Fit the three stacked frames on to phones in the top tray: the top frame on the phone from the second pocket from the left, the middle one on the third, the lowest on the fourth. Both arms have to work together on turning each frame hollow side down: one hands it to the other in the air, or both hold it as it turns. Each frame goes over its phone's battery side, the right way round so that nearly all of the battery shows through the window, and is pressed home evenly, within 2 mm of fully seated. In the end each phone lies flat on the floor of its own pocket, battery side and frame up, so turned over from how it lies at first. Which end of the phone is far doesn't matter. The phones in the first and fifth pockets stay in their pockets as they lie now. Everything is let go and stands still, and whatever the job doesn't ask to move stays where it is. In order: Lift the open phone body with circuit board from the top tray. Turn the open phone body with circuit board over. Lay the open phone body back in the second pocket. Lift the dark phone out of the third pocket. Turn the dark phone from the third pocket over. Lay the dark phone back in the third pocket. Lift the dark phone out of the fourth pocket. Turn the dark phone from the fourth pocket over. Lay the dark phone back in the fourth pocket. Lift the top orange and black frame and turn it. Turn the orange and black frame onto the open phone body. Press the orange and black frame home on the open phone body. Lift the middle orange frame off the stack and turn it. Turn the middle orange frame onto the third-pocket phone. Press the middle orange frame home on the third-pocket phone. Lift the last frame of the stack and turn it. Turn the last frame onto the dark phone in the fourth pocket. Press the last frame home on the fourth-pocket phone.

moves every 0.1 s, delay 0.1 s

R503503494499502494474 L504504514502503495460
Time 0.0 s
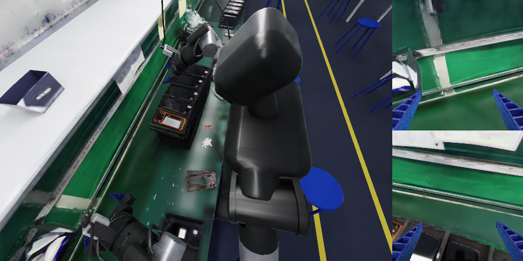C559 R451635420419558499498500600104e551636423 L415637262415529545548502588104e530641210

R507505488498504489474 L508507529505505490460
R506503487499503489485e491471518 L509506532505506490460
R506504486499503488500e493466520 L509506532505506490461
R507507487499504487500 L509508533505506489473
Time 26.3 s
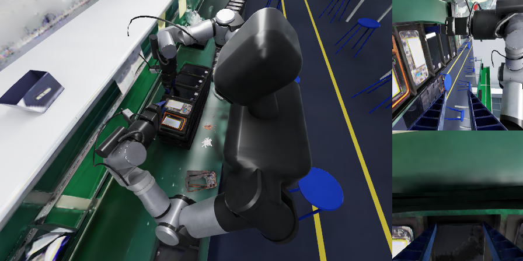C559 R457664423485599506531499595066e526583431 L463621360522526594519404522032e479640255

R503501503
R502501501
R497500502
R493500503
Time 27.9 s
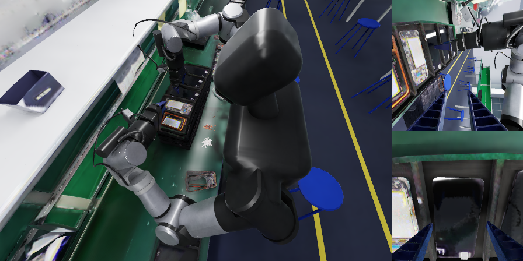C559 R473658419498600502531499595077e532579432 L463621360522526594519404522032e479640255

R506498498
R505498498500499499500
R505499497500499498500e500503501
R505499497
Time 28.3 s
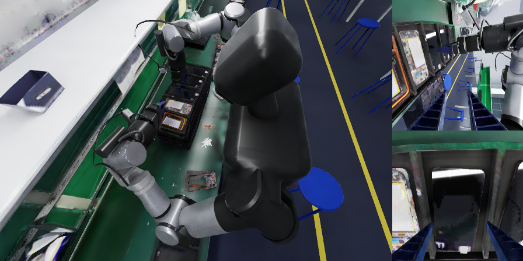C559 R476657418500600501531499595077e534578432 L463621360522526594519404522032e479640255

R505499498499500499500
R503499499
hold
hold
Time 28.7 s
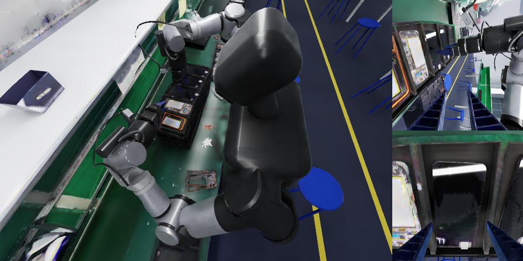C559 R477657417501600500530499595077e534579433 L463621360522526594519404522032e479640255

hold
R492505502497502501500
R486509504494504502500
R486510505494505502500
R489508505495504502500
R493504503497502501500
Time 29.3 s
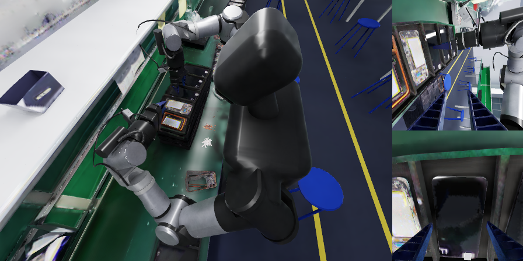C559 R473660419499600493535507593077e533581433 L463621360522526594519404522032e479640255

R497504501
R499506499
R500505500
R500505500
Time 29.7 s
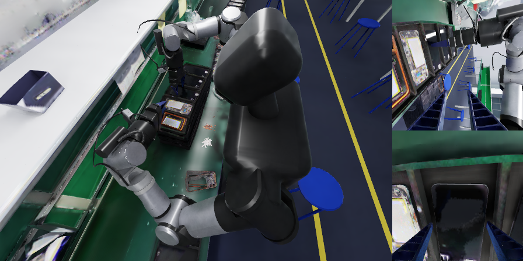C559 R471661419498600491536509593077e532582433 L463621360522526594519404522032e479640255

R500506500
R500505499
R500504498
R500504498502500499500
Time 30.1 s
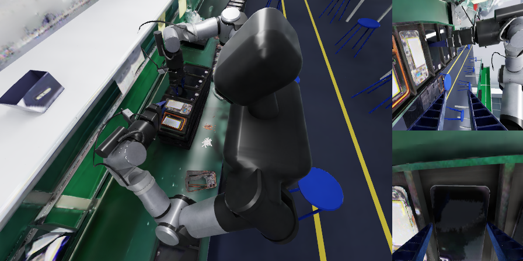C559 R471663419498600491536509593077e532582433 L463621360522526594519404522032e479640255

R500504499505500498500
R501502500505500498500
R500500501505499499500
R501501501504499499500
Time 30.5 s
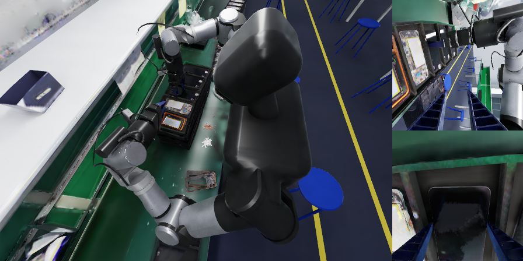C559 R471664419500600497537503593077e530583432 L463621360522526594519404522032e479640255

R500501500502500499500
hold
hold
hold
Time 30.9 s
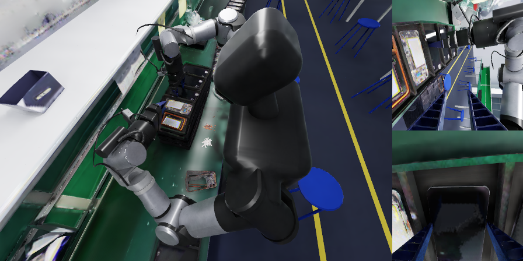C559 R472664419501600500537500593077e529582432 L463621360522526594519404522032e479640255

hold
R500492500
R501484500
R511480496500497500500
R520480493500493500500
R514488494500495500500
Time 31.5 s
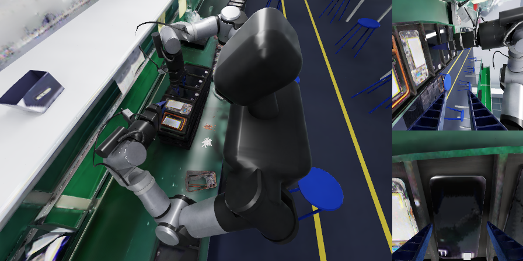C559 R475659418502600500534499594077e531580432 L463621360522526594519404522032e479640255

R504495498
hold
R499498500
R499498500
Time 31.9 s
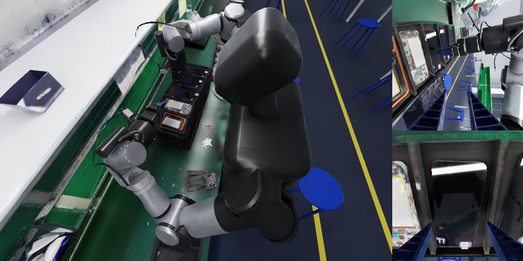C559 R477657417502600500531499595077e533579433 L463621360522526594519404522032e479640255

R499498500
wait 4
R486501505501499504489
R472502510503499507489
R467503511503500508493
R468503510502500507500
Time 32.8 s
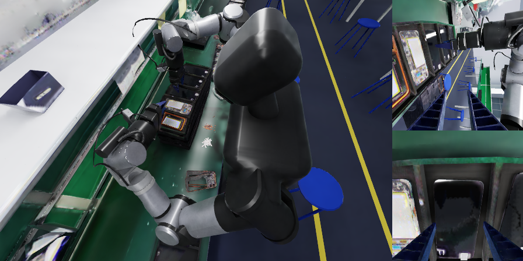C559 R470657420495600503531499595067e532579432 L463621360522526594519404522032e479640255

R481502507501500504500
R484502506501500504500
R482502507502500505500
R482502506502500504500
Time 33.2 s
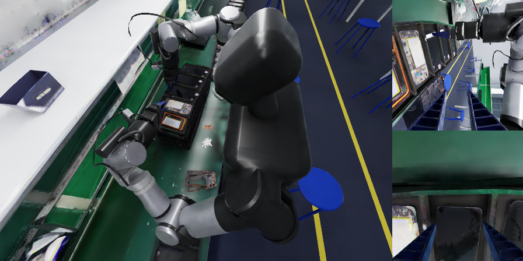C559 R461658423487599505531499595066e529581431 L463621360522526594519404522032e479640255

R487502504
R494506502
R498509501
R501511501
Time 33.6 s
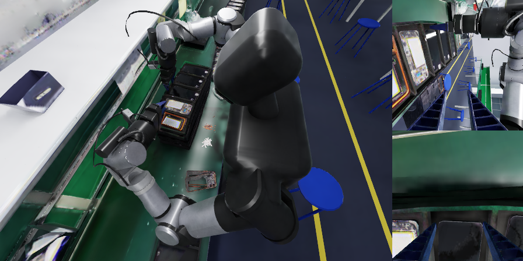C559 R456658424484599506531499595066e527582430 L463621360522526594519404522032e479640255

R502508501
R502507501
R502508501
R502509500
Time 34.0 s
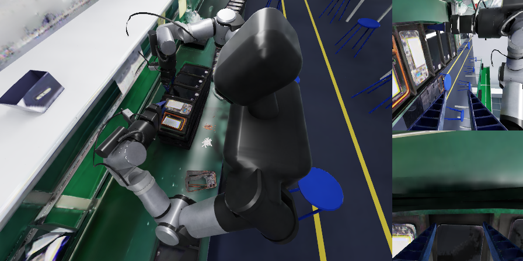C559 R456661424484599506531499595066e526583431 L463621360522526594519404522032e479640255

R502509500
R502509500
R502506501
R502504500
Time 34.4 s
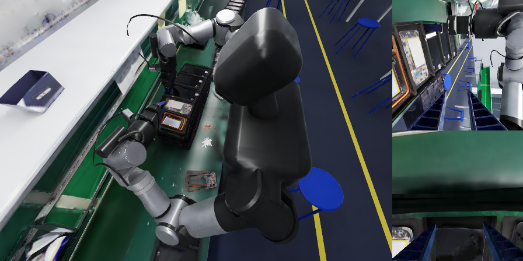C559 R456663424484599506531499595066e526583431 L463621360522526594519404522032e479640255

R501503500
R501503500
R501503501
R502502501
R501502501
hold
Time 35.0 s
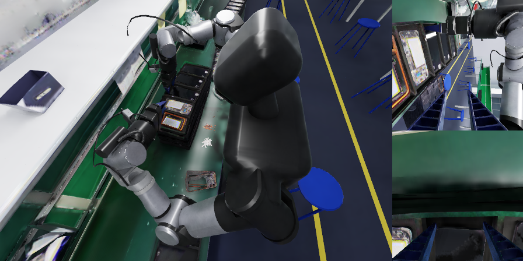C559 R457663424485599506531499595066e526583431 L463621360522526594519404522032e479640255

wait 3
R503500499
R506500498
R505500499
R503500500
R503500501
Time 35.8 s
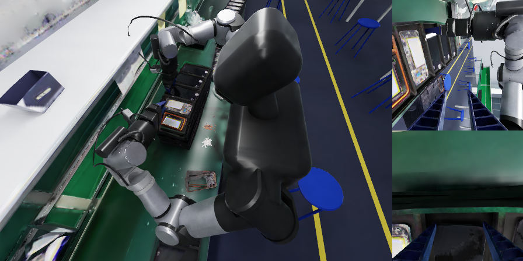C559 R458664424485599506530499595066e527583431 L463621360522526594519404522032e479640255

R503500501
R503500501
hold
R497499502
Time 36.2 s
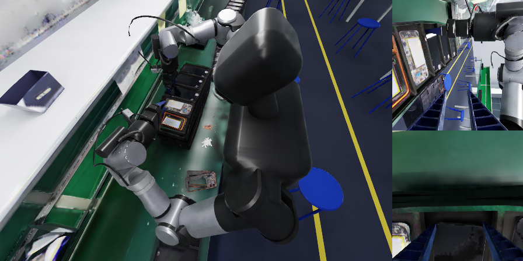C559 R459664424484599506530499595066e528583431 L463621360522526594519404522032e479640255

R492499503
R494490502
R497480500
R512482495499500498511
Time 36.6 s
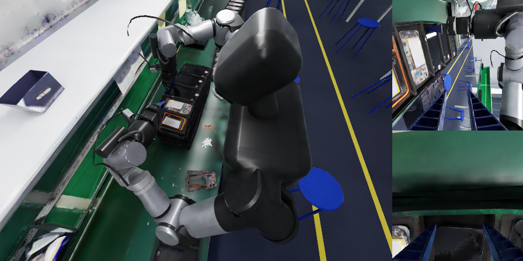C559 R457662425486599506531498595066e527583431 L463621360522526594519404522032e479640255

R525489489498500495511
R529494488498500494507
R516495492498500497500
R513495494499500497500
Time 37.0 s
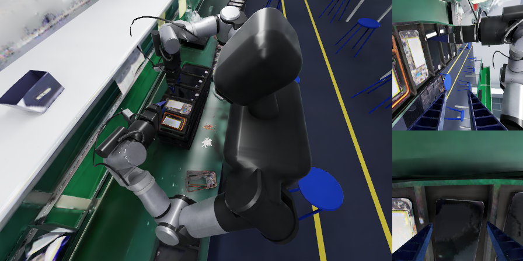C559 R466659421492600504531499595077e530581432 L463621360522526594519404522032e479640255

R514495494499500497500
R513495494499500497500
R511496495
R508496495499500499500
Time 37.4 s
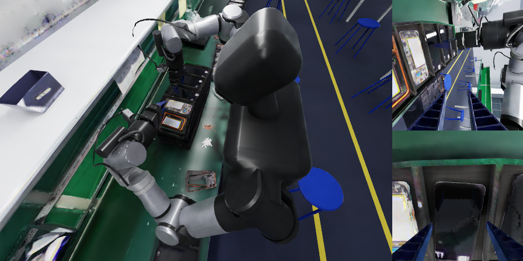C559 R472658419497600503531498595077e532580432 L463621360522526594519404522032e479640255

R507497497499500498500
R506497497
R505497497
R505497497499500499500
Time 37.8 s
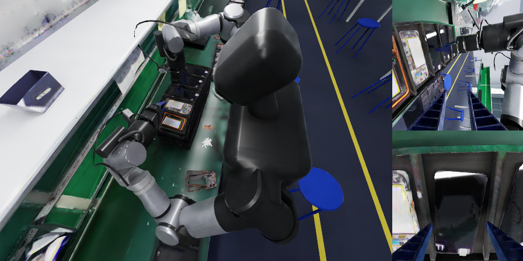C559 R475657418499600502531499595077e533579433 L463621360522526594519404522032e479640255

R504497497
R503497498
R501497499
R500498500
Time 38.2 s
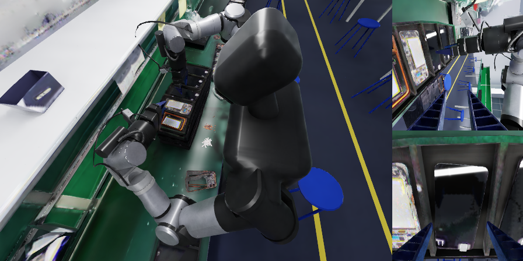C559 R477657417501600501531499595077e534579433 L463621360522526594519404522032e479640255

hold
R499498499
R499498499
R499498499
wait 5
R496506502496504501500
R492510503493508502500
R493512506493509502500
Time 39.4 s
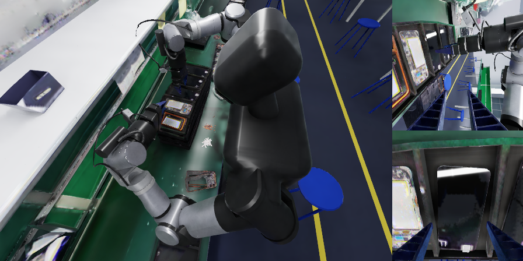C559 R475657417499600497534503594077e534579433 L463621360522526594519404522032e479640255

R496508504496505501500
R500507503
R501508500
R501507500
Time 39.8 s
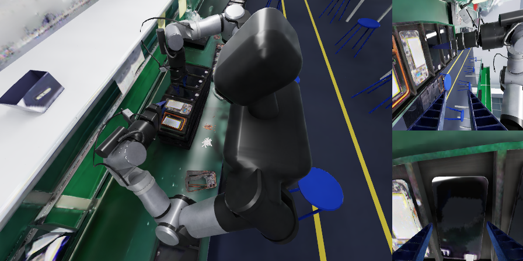C559 R474660418497600492540508591077e535580433 L463621360522526594519404522032e479640255

R501507500
R501507500
R501507500
R501505499
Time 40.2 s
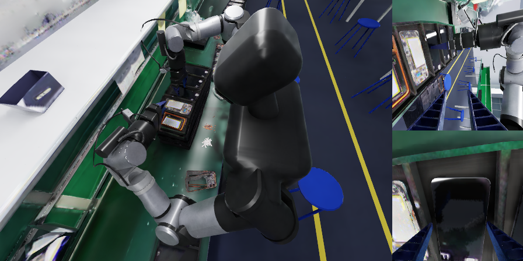C559 R474662418497600492540509591077e535581433 L463621360522526594519404522032e479640255

R501505499502500499500
R501505500504500498500
R501505501505499497500
R502505502505499497500
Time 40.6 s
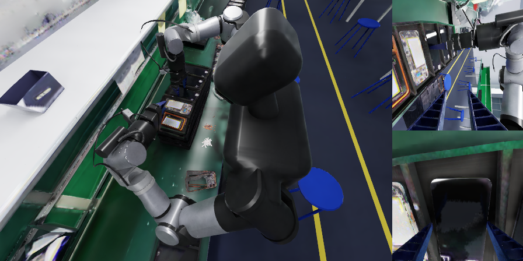C559 R474663418498600496540505591077e533581433 L463621360522526594519404522032e479640255

R502504502504500498500
R502504502503500498500
R502503502
R502503501
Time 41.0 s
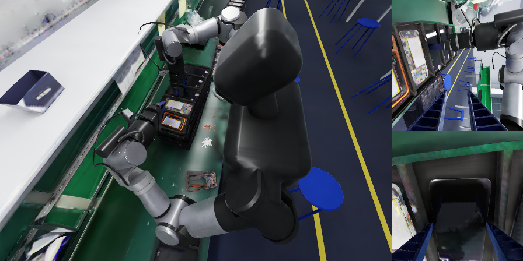C559 R474663418500600500540500592077e531582432 L463621360522526594519404522032e479640255

R502503501
R502503501
R501502501
R501502501
R501502501
R502502501
R501493500
R500483500
R504480498500494501500
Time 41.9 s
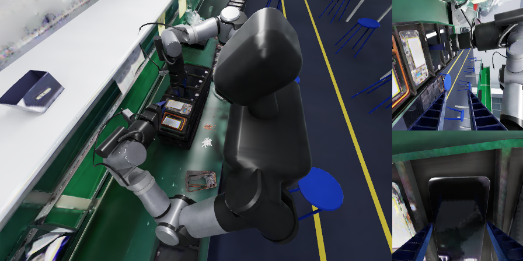C559 R474662418502600501540499592077e531581432 L463621360522526594519404522032e479640255

R510483497500489501500
R509492497500492500500
R502497498
hold
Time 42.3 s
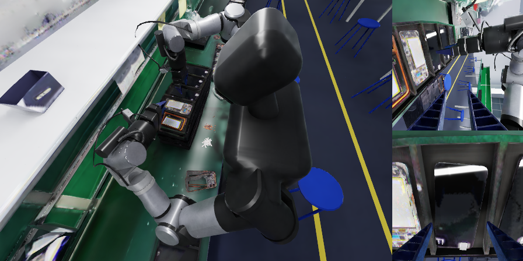C559 R477657417501600501531499595077e534579433 L463621360522526594519404522032e479640255

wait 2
R493503502497503501500
R488506505495505502500
R491507505497504501500
R494506503498504501500
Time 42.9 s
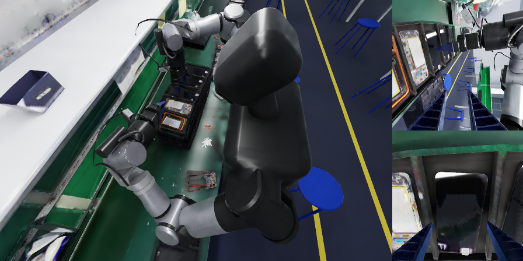C559 R474657418499600497534503594077e533579433 L463621360522526594519404522032e479640255

R493506502497503501500
R494505503497503500500
R495505503498503500500
R496504502498503501500
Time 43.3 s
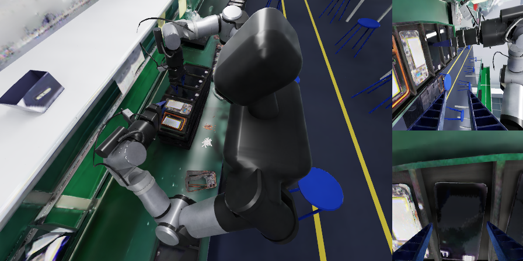C559 R471659419498600494538507592077e532581433 L463621360522526594519404522032e479640255

R498503501
R500504501
R500506501
R501507501
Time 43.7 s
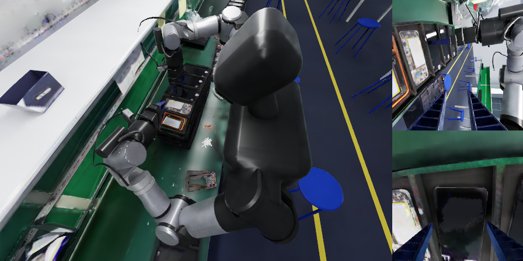C559 R470660420496600492540509591077e532581433 L463621360522526594519404522032e479640255

R501505500
R501503500
R501503500
R501502501
R501502501
R502502500
R502502500
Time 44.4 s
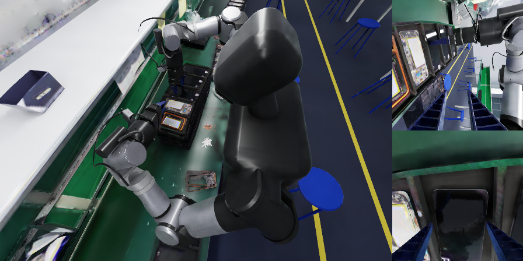C559 R470661420496600492540509591077e532582433 L463621360522526594519404522032e479640255

hold
hold
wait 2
R500503501
R500505501
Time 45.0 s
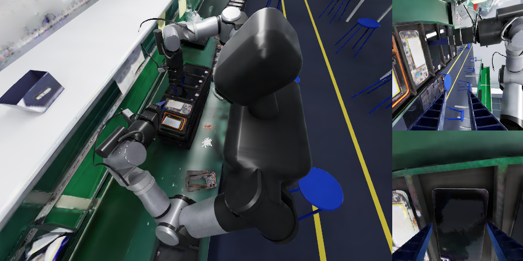C559 R471662420497600492540509591077e532582433 L463621360522526594519404522032e479640255

R501504501
R500503499
R500503499
R501504499502499498500
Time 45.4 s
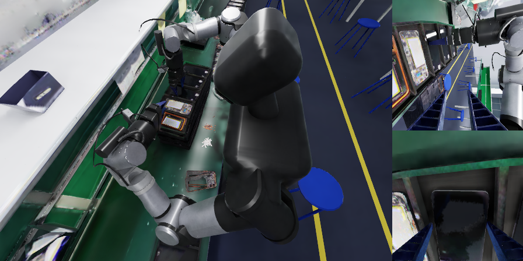C559 R470663420496600492540509591077e532582433 L463621360522526594519404522032e479640255

R501504500504500497500
R501503501505500497500
R501501501505499498500
R501500501504499498500
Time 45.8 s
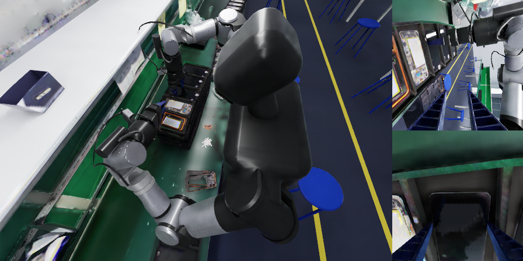C559 R470664419499600497540503592077e529583432 L463621360522526594519404522032e479640255

R501500501503500498500
hold
hold
hold
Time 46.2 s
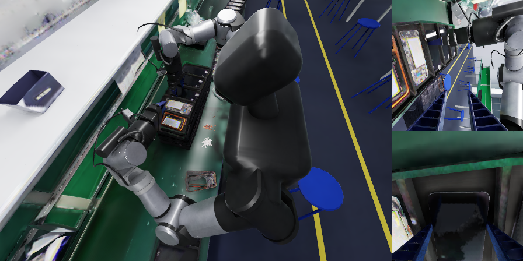C559 R470664420501600500540499592077e528583431 L463621360522526594519404522032e479640255

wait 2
R500499500
R500499500500500500460
R500499500500500500460
R500500500500500500460
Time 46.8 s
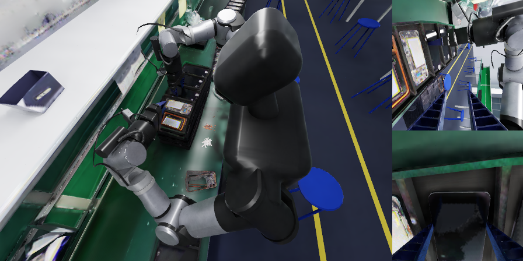C559 R471664420501600500540499592074e528583431 L463621360522526594519404522032e479640255

R500500500500500500460
R500499500500500500460
R500486500
R500474500
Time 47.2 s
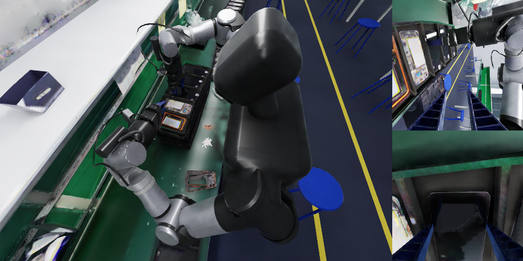C559 R471664420502600501540499592074e528582431 L463621360522526594519404522032e479640255

R496465496
R495463492499499502490
R494466491
R493470485497498505490
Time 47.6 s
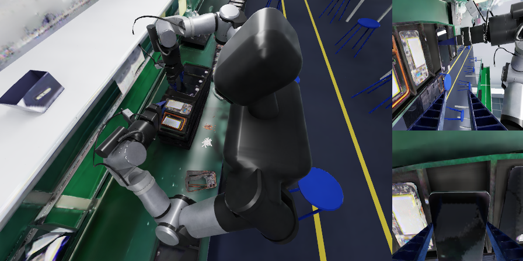C559 R471651418502600500539499592074e528578430 L463621360522526594519404522032e479640255

R491472477494495507490
R491473477493494508490
R491474476493495508490 L508500511
R491473475493495507490 L516501521
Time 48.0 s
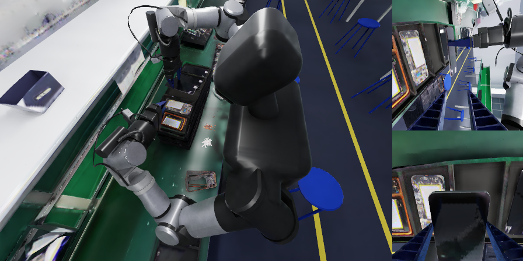C559 R468640410494600492534509594074e530575430 L463622360522526594519404522032e479641256

R490473474494495507490 L522500525
R490474474494495507490 L521501525
R491473473493495507490 L521501526
R491473474494495507490 L521501525
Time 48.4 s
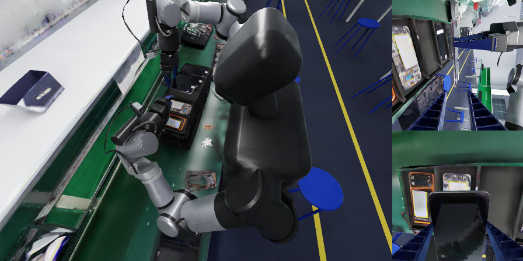C559 R464630400486597483526521594074e530573430 L470622370521526594519404522032e480642260

R494484484497497505490 L513500514
R497494494 L507502515e496495502
R499499499 L504504520e494494503
L506507519
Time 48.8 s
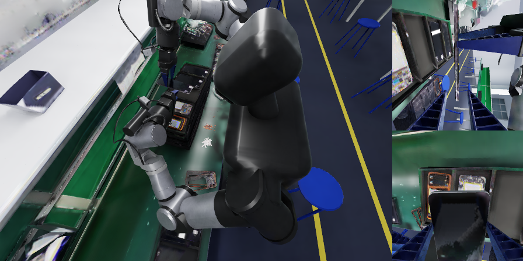C559 R463625395481596479522525594074e530572429 L475623378522526594519404522032e480642264

L504505515
L503503511
L502502510
Re502494499 L502502509e494493498
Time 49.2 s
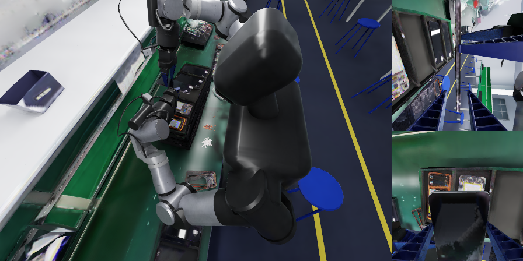C559 R462625395481596479522525594074e530572429 L476625383522526594519404522032e479641267

Re502494499 L503502508e493492496
L502503506
L502502506
L501502506
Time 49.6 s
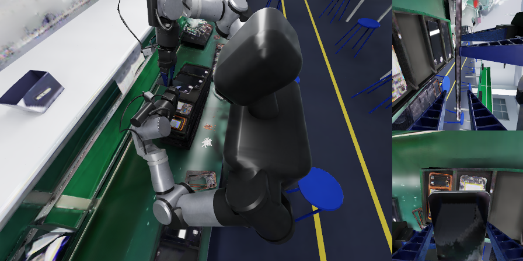C559 R462625395481596478522526594074e531571429 L477625386522526594519404522032e477639267

L502502506
L502501505e495494497
L501500503501500500468e494494496
L500501500500500501468
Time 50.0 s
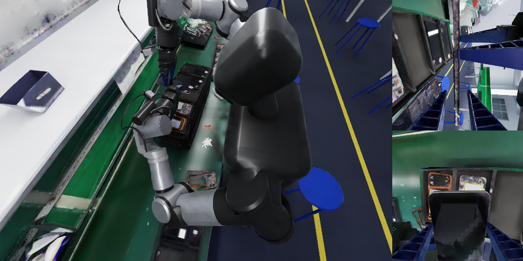C559 R462625395481596478522526594074e531570429 L478626388522525594519404521025e477638267

L500501500500500500482
L500500500500500500494
L500500500500500500494
L500500500500500500494
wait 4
R500500500500500500519
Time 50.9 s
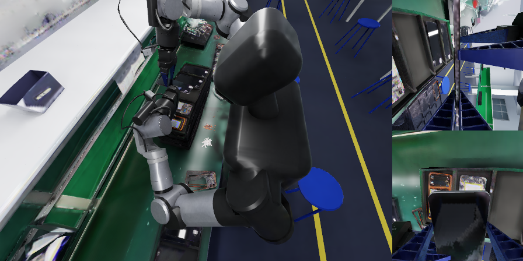C559 R462625395481596478522526594074e531570429 L478626388522525594519404521007e476637267

R500500500500500500519
R500500500500500500517
hold
hold
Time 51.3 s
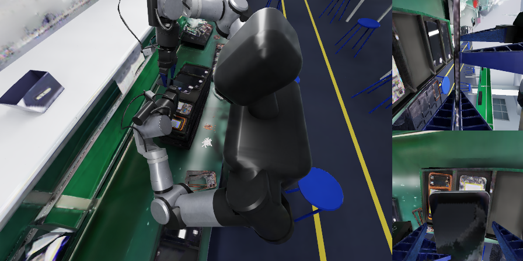C559 R462625395481596478522526594092e531570429 L478626388522526594519404522007e476637267

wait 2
R503486503
R506471506
R506463507
R503477504
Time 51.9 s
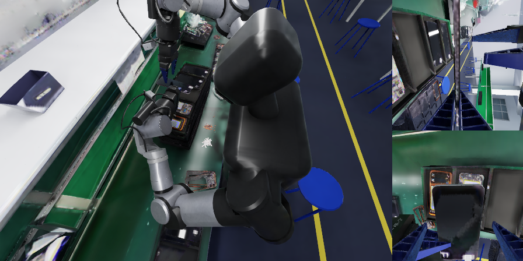C559 R464618397482596478522525594092e532569429 L478626388522526594519404522007e476637267

R512493498 L500500500495494479494
R523501494 L500500500490488458494e502502498
R528503493 L500501500489487452494e503504498
R528504492 L501501500489487452494
